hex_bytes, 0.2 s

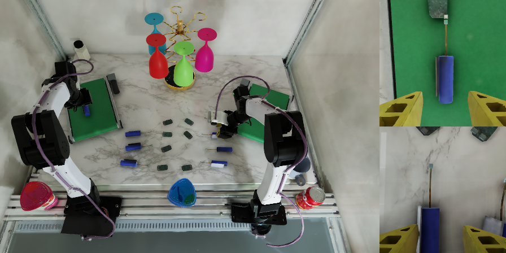R 149 911 502, -50 87 3, -1 -4 100, 40. L -424 841 584, -15 91 38, 94 0 35, 41. Camera 946, 3 87 49, 100 -3 0

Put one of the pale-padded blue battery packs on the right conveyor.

7CF7E58508187FC80F92F7848BE7D171A8529298DB
